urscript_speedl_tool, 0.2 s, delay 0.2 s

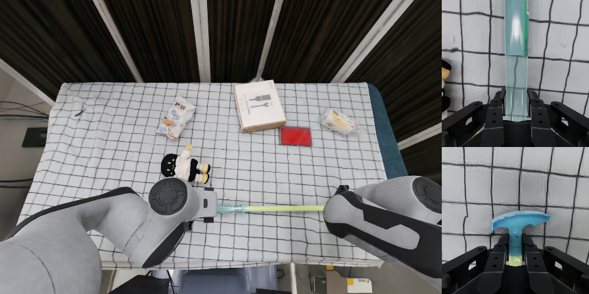R 395 699 53, 0 100 0, 0 0 -100, 15. L -89 700 49, 0 100 0, 0 0 -100, 25. Camera 724, 1 93 36, 100 -1 0

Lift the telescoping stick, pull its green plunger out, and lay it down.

speedl(in_tool([0.001, 0.002, 0.001, 0.00, 0.00, 0.00]), a=5) # right
rq_move(123) # right
speedl(in_tool([0.000, 0.000, -0.010, 0.00, 0.00, 0.00]), a=5) # left
rq_move(99) # left
